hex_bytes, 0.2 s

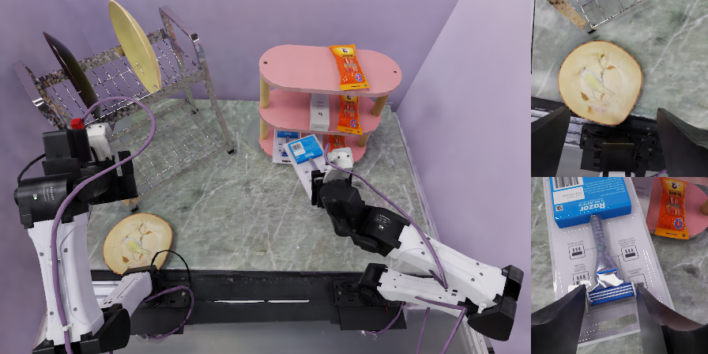R 168 693 411, -10 33 94, 99 -7 13, 45. L -329 625 342, -12 78 62, 98 0 18, 77. Camera 941, 2 85 52, 100 -2 0

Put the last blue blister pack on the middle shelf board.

7E77F780C8047F57FAB348008008008008008001D6
